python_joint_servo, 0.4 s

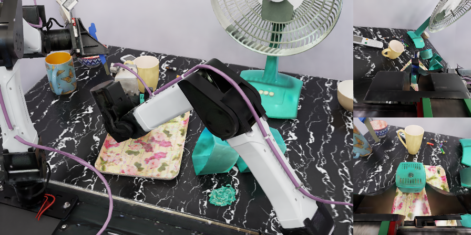R joints 71 133 89 15 54 21, 309 187 78, 93 23 -28, 25 -97 3, 83. L joints 23 96 53 24 71 -17, 404 304 199, 66 -75 -10, -59 -59 55, 11. Camera -475 -183 714, 76 23 -61, 30 -95 0
right.servo_j([1.240, 2.319, 1.561, 0.268, 0.936, 0.373])
right.gripper.move(0.083)
left.servo_j([0.402, 1.668, 0.930, 0.421, 1.242, -0.295])
left.gripper.move(0.011)

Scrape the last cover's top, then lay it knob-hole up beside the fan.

right.servo_j([1.241, 2.161, 1.609, 0.127, 0.980, 0.397])
right.gripper.move(0.042)
left.servo_j([0.399, 1.667, 0.926, 0.441, 1.240, -0.309])
left.gripper.move(0.000)
